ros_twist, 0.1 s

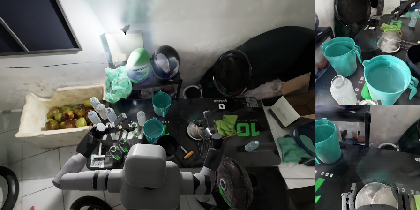R 468 -325 243, 79 20 -58, 26 -96 1, 70. L 411 156 226, 42 -72 -56, -88 -48 -5, 36. Camera -93 -30 1448, 48 2 -87, 4 -100 0

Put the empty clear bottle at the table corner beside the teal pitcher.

right_twist: {linear: {x: 0.000, y: 0.000, z: 0.000}, angular: {x: 0.00, y: 0.00, z: 0.00}}
right_gripper: {position: 0.070}
left_twist: {linear: {x: -0.294, y: -0.110, z: 0.006}, angular: {x: -0.03, y: 0.16, z: -0.83}}
left_gripper: {position: 0.000}
